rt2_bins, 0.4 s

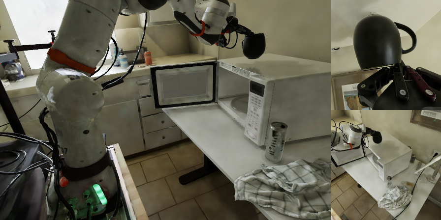R 862 233 452, 90 -15 -40, 24 95 19, 9. Camera 57 -482 516, 35 84 -42, 90 -42 -9

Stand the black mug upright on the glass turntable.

0 128 128 128 128 128 128 254
